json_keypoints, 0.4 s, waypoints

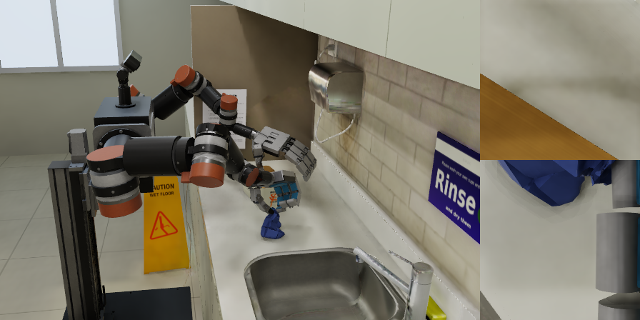R 512 -247 72, 9 -40 -91, -91 -40 8, 0, tips -100 -76 127, -86 -91 121, -50 -87 90, -26 -103 88. L 578 34 117, 18 35 -92, 97 -21 11, 144, tips -104 36 147, -158 206 126, -126 220 127, -95 235 127. Camera 173 -1768 840, 13 93 -34, 99 -14 0
{"right": {"points": [500.7, -198.7, 181.2, 521.1, -243.1, 71.1, 502.9, -251.2, 72.8], "thumb": [-99.6, -76.5, 127.2], "index": [-85.9, -90.9, 120.6], "middle": [-49.9, -86.8, 90.0], "ring": [-26.3, -103.3, 87.6]}, "left": {"points": [555.4, -8.5, 227.2, 657.1, 16.2, 126.4, 497.9, 50.8, 107.6], "thumb": [-104.0, 36.2, 147.0], "index": [-157.7, 205.8, 126.1], "middle": [-125.7, 219.8, 127.5], "ring": [-94.9, 235.1, 126.5]}}

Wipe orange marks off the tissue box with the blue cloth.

{"right": {"points": [496.9, -218.7, 224.7, 512.0, -243.5, 107.8, 493.4, -250.8, 108.7], "index": [-85.8, -90.8, 120.5], "middle": [-49.7, -86.5, 89.4], "ring": [-26.2, -103.1, 87.3]}, "left": {"points": [555.1, -8.5, 227.4, 657.2, 16.1, 126.7, 497.6, 50.9, 107.7], "thumb": [-103.7, 36.6, 146.9], "index": [-158.2, 206.5, 125.6], "middle": [-125.7, 219.7, 127.5], "ring": [-95.2, 235.6, 126.2]}}
